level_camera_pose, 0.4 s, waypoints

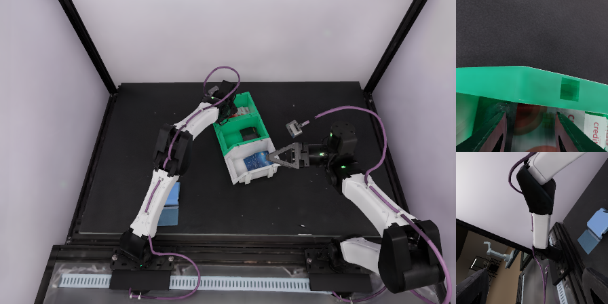R 105 683 389, -100 3 -3, 2 87 49, 70. L -35 942 761, 4 80 59, 86 -34 39, 36. Camera 970, -2 86 51, 100 2 0
R526671347400503497502587549070 L491735440504580559586466539036

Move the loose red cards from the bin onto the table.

R526671347400503497502588548070 L493734440508582557587466537046
